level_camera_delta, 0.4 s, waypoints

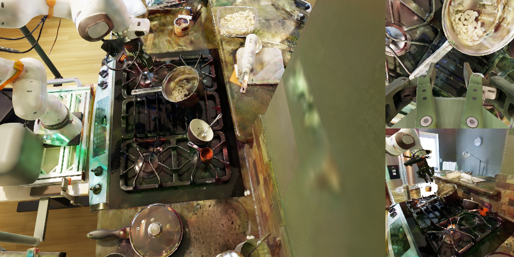R -195 877 725, 28 96 -9, 64 -26 -73, 43. Camera 1110, -1 89 45, 100 1 0

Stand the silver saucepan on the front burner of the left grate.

R533568526496472478501
